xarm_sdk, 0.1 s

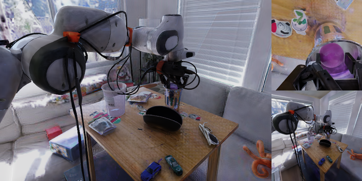R 785 -48 96, 21 4 -98, -19 98 0, 50. Camera 125 -460 415, 64 66 -38, 71 -70 -2
arm.set_servo_cartesian([785.1, -48.1, 95.7, 180.0, 12.4, -168.8])
arm.set_gripper_position(478)

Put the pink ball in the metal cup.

arm.set_servo_cartesian([776.8, -47.8, 96.3, 180.1, 12.9, -168.8])
arm.set_gripper_position(479)
